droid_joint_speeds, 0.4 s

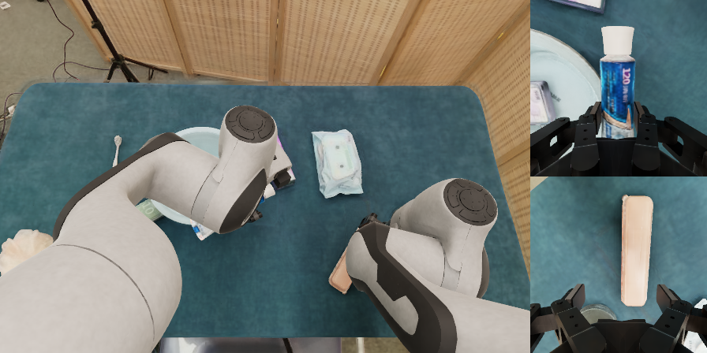R joints -27 -9 22 -160 7 151 154, 377 -295 115, 0 0 -100, 52 86 0, 80. L joints -66 11 39 -132 -4 134 -13, 446 31 137, -7 11 -99, -83 -55 0, 35. Camera 234 -28 862, 36 0 -93, 4 -100 1

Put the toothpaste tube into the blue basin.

[-0.07, 0.13, 0.18, -0.04, -0.05, 0.17, 0.15, 0.06, 0.17, 0.21, 0.03, 0.25, -0.06, -0.16, 0.20, 1.00]
